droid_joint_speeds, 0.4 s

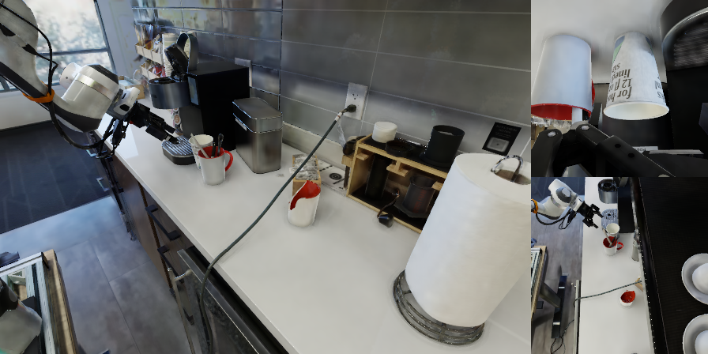R joints 63 8 -26 -128 -72 142 113, 548 304 138, 70 -23 -67, 31 95 0, 88. Camera 249 -579 530, 53 66 -54, 78 -62 0

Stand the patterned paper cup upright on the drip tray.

[0.03, 0.00, -0.03, 0.00, 0.00, 0.00, 0.00, 0.00]
